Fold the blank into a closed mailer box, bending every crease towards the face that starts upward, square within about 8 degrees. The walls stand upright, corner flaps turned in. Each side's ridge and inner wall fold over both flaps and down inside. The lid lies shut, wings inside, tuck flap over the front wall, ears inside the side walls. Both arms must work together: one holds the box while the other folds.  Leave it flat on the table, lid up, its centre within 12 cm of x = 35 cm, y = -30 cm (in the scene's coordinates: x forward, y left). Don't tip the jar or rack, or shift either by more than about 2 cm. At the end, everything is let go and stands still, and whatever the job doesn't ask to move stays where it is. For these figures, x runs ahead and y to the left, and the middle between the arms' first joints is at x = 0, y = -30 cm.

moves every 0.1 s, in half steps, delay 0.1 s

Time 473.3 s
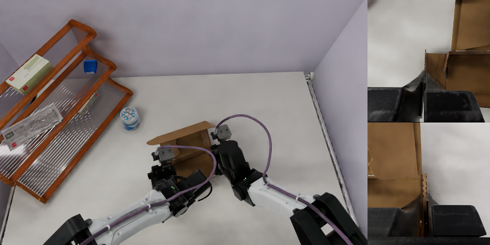C562 R529724335473566570593499537008 L480713312459559570591519537001

R500504496 L496506500
R500502496 L492512498
R500502496 L488518495
R500502496 L484524493
R498504496 L480530489
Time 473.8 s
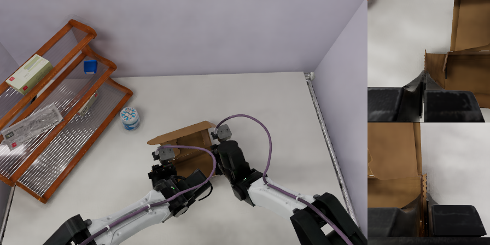C562 R529724335474566570593498536008 L480712313460558571591518537001

R498502496 L479536487
R498502496 L479540487496500504500
R498502498 L477542485494500506500
L475544485494498506500
L475544485492498508500
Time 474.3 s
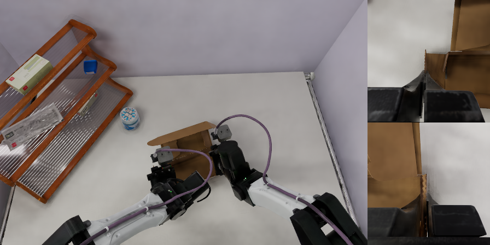C562 R530724335474567570593498536008 L480714313461557572592515537001

L475546483492498508500
L475550483490498508500
L475548483490498508516
L477544483490498508516
L479542483490498508514
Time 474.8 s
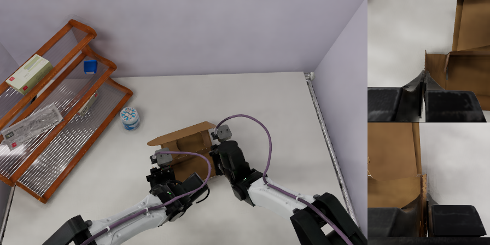C562 R530724335474567570593498536008 L480716313461556573592514537002

L473544477486500509500
L469548475483500511500
L469548473481500513500
L471542475481500511500
L483528475478500495505
